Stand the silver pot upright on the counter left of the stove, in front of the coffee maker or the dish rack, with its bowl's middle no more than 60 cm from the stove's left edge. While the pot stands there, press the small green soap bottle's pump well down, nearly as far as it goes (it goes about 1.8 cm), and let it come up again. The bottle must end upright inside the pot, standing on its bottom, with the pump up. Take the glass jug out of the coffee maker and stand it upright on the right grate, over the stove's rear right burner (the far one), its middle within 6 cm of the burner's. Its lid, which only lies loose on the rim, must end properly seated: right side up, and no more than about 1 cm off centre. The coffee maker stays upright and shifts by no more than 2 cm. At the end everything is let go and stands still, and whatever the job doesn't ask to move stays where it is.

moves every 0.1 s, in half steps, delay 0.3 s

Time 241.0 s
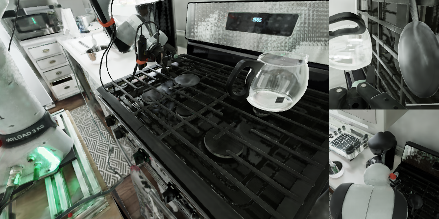C537 R507575410560532426479595524080e433464387

R508508496
R507508498
R506508499
R506508499
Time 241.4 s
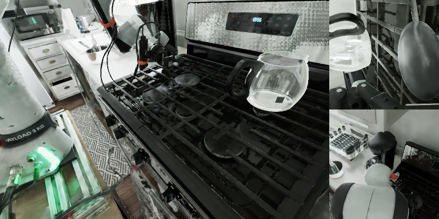C537 R508575409559532426479595524080e433464387

R504506498
R502504497
hold
hold
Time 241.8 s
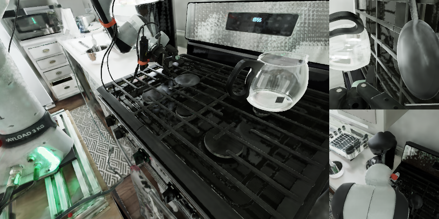C537 R509576409560533427478594524080e434464387

hold
hold
R497498500
R497498500
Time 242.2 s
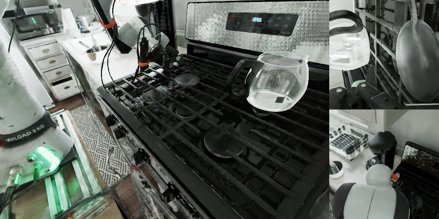C537 R509577409561533428479595525080e434464387

hold
hold
hold
R501496498
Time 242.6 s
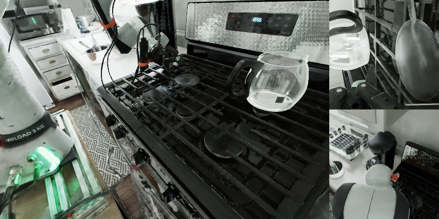C537 R509577409561533428479594525080e434464387

R500494497
R500494497
R498492499500500500491
R497492500500500500491
R495490504500500500484
R494490505500500500491
R492490507500500500484
R491488506497502500491
R491488506497502500483
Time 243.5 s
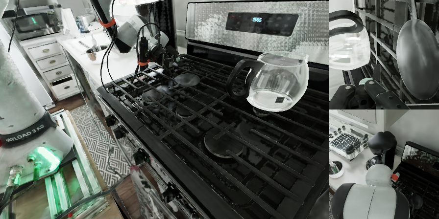C537 R509576409561533428479594525061e433464386

R490488503497502500490
R490488503497502500483
R492488501497502500490
R490488500497502500483
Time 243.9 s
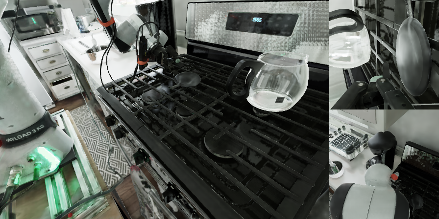C537 R508575411561534429479594526041e433463386

R490490500497502500491
R491490498497502500486
R491492498494504501493
R492492497494504501495
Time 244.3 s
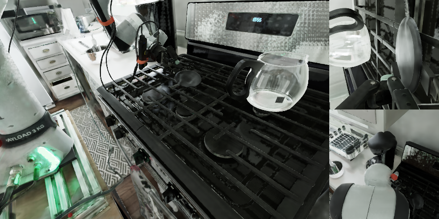C537 R508574411562534429479594526022e433463386

R491494498
R492498501
R495500504
hold
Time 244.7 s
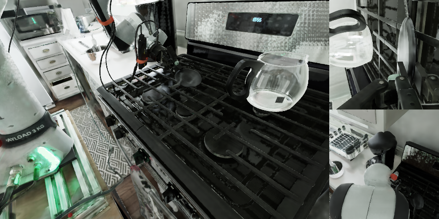C537 R507573411561533428480595525015e433462386

R503500502
R506500502
R506500502
R506502502
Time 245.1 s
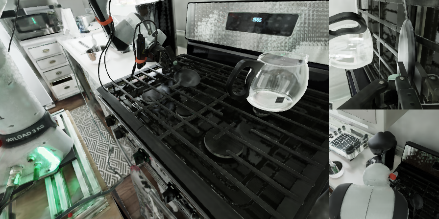C537 R506573411561532427479595525015e432462386

R503504502
R502504501
R499506502
R499506502
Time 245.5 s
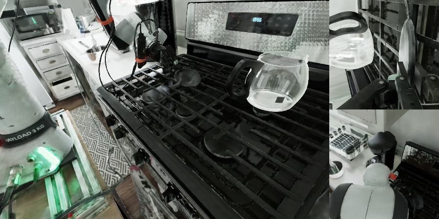C537 R507573411560532427479595525015e432463386

R500506500500500500493
R502504501501500498493
hold
hold
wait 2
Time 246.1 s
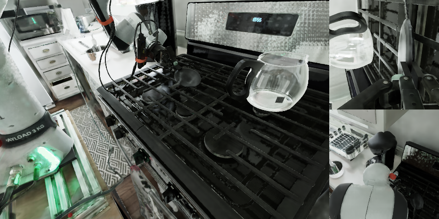C537 R507573411560532427479595524008e432463387

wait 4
R500502500500500500492
R500502500500498500492
R500502500500498500495
hold
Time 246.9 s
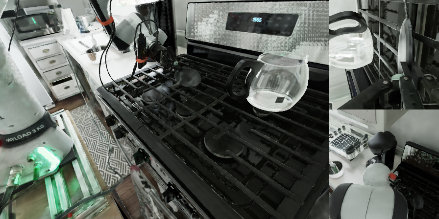C537 R507573411560532427479595525006e432463387

hold
hold
hold
hold
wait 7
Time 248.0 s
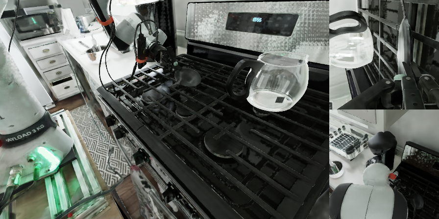C537 R507573411561532427479595524004e432463387

hold
R501482498498500499497
R504464498497500498497
R508436493493498492497
R512410491490498490497
R520390480484496488497
R524380471482496487497
R541376456476492485497
R556372442473490482497
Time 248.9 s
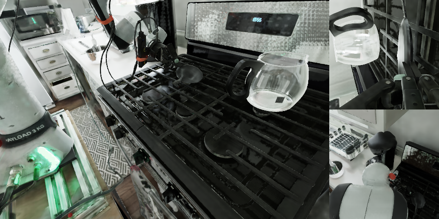C537 R509567411563528428483596522004e431461385

R570378430472490481497
R577384420472490481497
R581402416475492486497
R582416411480494490497
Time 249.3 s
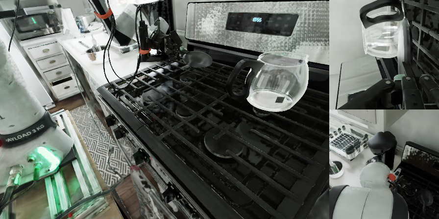C537 R518552406569514429492599513004e430457382

R584438408485496496497
R587456408490498500497
R583468412493500502497
R580474417495500504497
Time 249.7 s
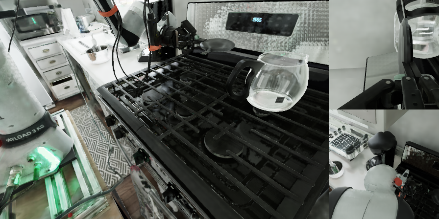C537 R532542394573501432501600503004e431453377

R564476435
R548476449
R526476472
R510476487
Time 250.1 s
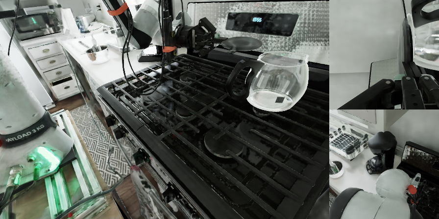C537 R545541381573500432501600502004e435452373

R501476498
R500476500
R498476499
R498476499
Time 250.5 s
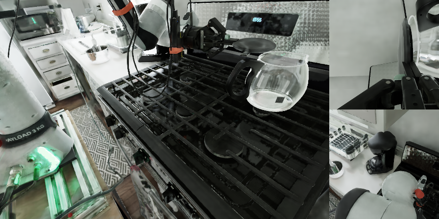C537 R549541378574500432501600502004e436452371

R498478499
R497484498
R497492498
R496500495
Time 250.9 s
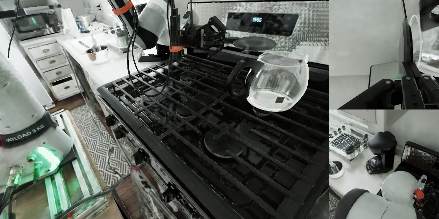C537 R549539378574500432500600500004e436452371

R497504498
R498504499
hold
hold
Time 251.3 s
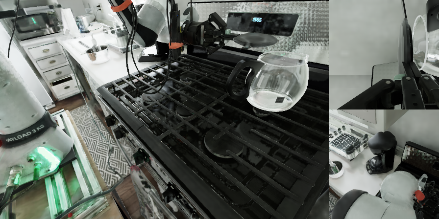C537 R549537378574500432499600500004e435451370

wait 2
R513504490
R524508481
R536514472
R545520466
R554526465
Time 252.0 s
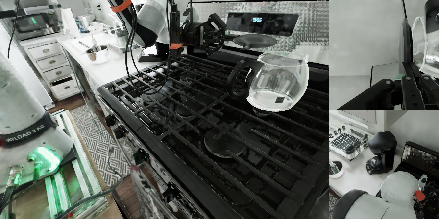C537 R549537377573500432499600500004e436451369

R556528465
R553528472
R550526480
R538522493
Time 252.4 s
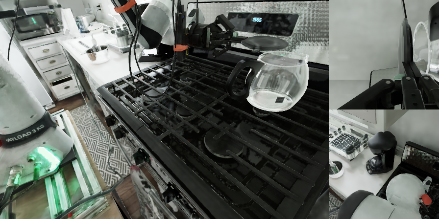C537 R554539370573500432498600499004e438451368

R529518504
R523514510
R519512512
R517512510
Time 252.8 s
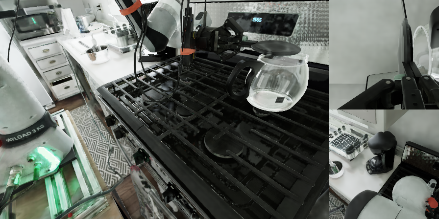C537 R558540366573500431498600498004e440452367

R518512509
R515510506
R512508504
R505504504
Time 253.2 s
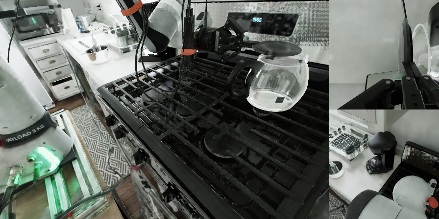C537 R559541367573501432498600499004e441453367

R502500504
R498498503
R497496500
R497496498
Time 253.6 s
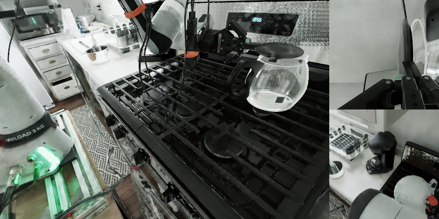C537 R560542368573500432500600500004e442455368

R497498498
R497498498
R497498498
R497498498
R501502496
R505506496
R511510496
R510510497
R508516499
R508522499
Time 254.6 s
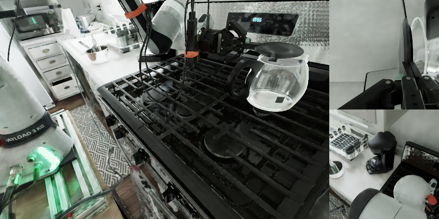C537 R561542368573500432500600500004e442455369

R507520500
R509522502
R509522502
R509522502
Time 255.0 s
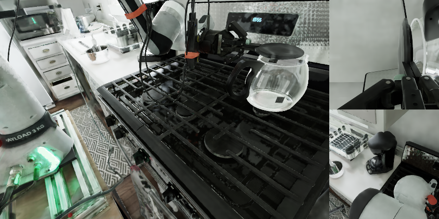C537 R561543367573500432500600500004e442455369

R509522502
R509520502
R509518502
R507516500
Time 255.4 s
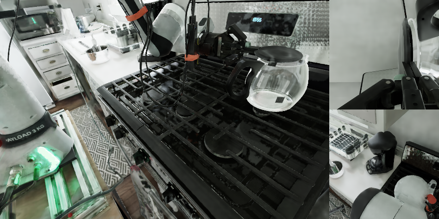C537 R561545367573500432500600500004e443456370

R507514500
R507512500
R507510500
R507510500
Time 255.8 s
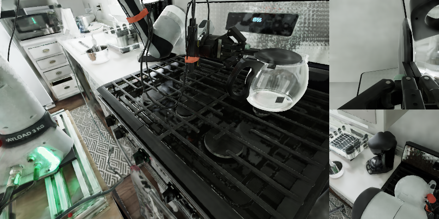C537 R561547367573500432500600500004e443457370

R507510500
R507510500
R506508499
R503508500
R500508500
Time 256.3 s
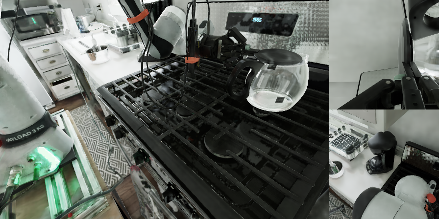C537 R561547367573500432500600500004e444458370

R500508500
R497508500
R497508500
R497506500
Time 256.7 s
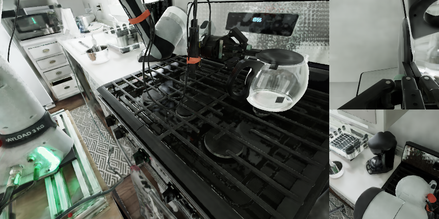C537 R562547367573499432500600500004e444458371

R499502502
R499502502502500501514
R499502502502500501505
hold
R498494499500502500494
R498494499
R498494499
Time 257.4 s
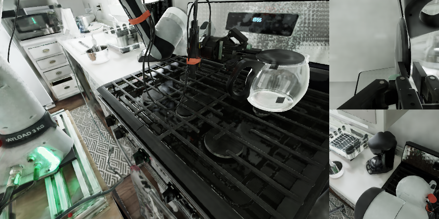C537 R562548368574500432500600500008e445458370

R498494499
R498494499
R498494499
R498496499
R497496498
R496496499499500502506
R494496501499500502506
R494496501
R494496501
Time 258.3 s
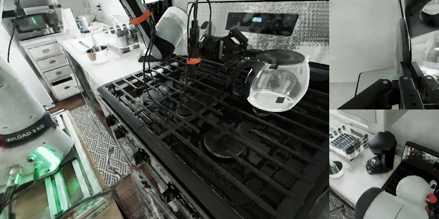C537 R562548367573500432500600501010e445458370

R497496500
R497496500
R497496500
R497496500
R497496500
R497496500
R496496499
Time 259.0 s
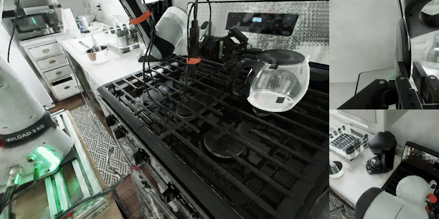C537 R562548368573500432500600500014e445458370

R496498499
R496498499
R496500499
R496500499
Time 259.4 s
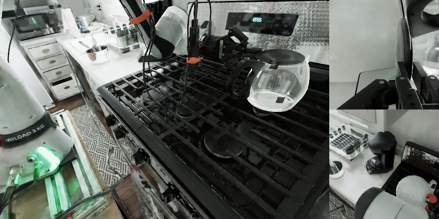C537 R562547368573501432499600500014e445458370

hold
hold
hold
hold
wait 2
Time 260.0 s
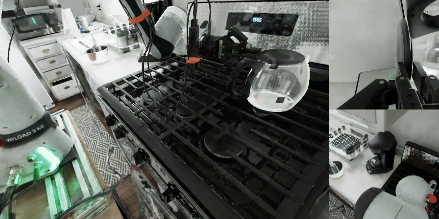C537 R562547368573501432499600500014e444458370

R498500503
R494500505
R487500510500500497506
R484500515500500497506
R481498516
R481498518
R486498512
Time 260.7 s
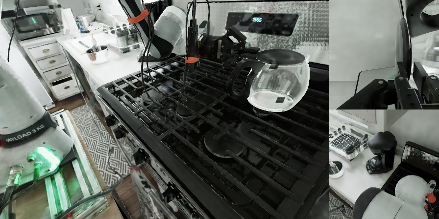C537 R560547369573501432499600500021e444458371

R492498504
R496498499
R498498496
R500500497501502498488
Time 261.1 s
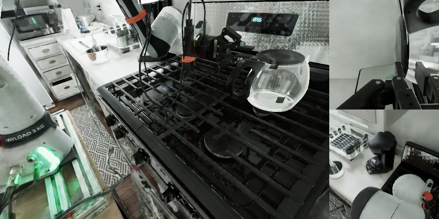C537 R558548372574500432499600500021e443458372

R500502497501502498488
R500502497501502498483
R501502498501500498492
R500502500501500498493
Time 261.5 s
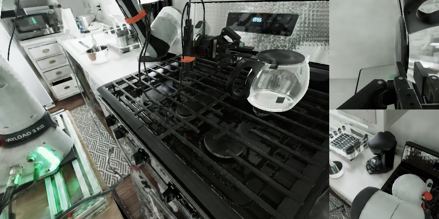C537 R558547371573500432499600499008e443458372

hold
hold
hold
hold
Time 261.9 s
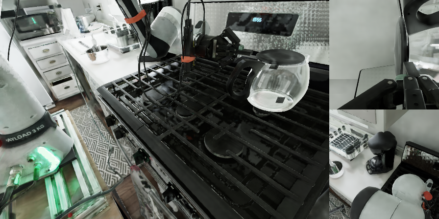C537 R558547371573500432499600500000e443458372

hold
R501502498
R501502498
R506502495
R510502493
R513502490
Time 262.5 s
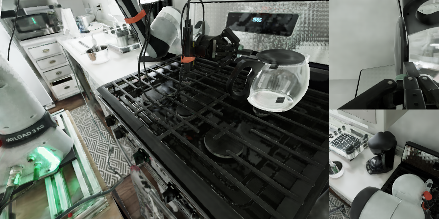C537 R558548371573500432500600500000e443458372

R516502492
R516504495
R517504498
R518504499
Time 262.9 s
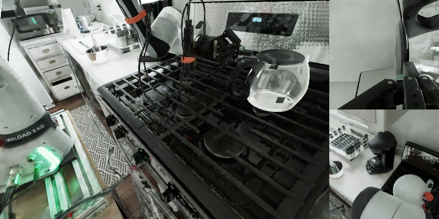C537 R558548369572500431500600500000e443458371

R519504502
R522504501
R523504502
R523504502
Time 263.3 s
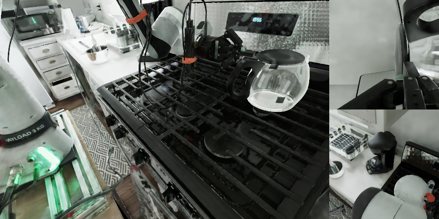C537 R558548368572500430500600500000e444458371

R525504504
R524506505
R524506505
R522506507
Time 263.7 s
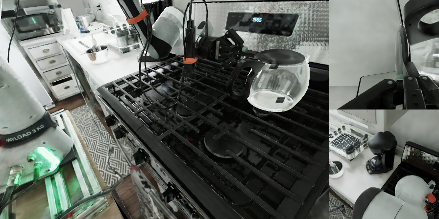C537 R559547367571500430500600500000e444458370

R524506508
R524506508
R524506508
R523506510
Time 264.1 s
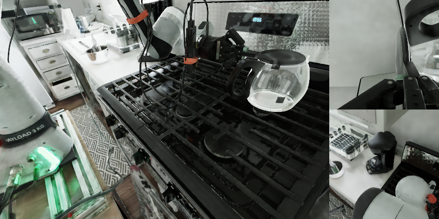C537 R559547366571500430500600500000e444458370

R521506508
R520506507
R514506505
R509506504
R505506504
R502506504
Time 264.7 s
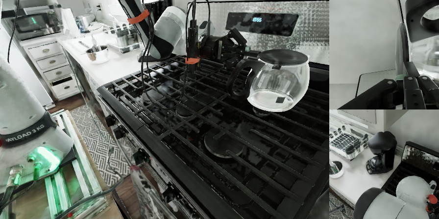C537 R562547367573500432500600500001e444458370

R499506502
R499506502
R497504500
R497496500
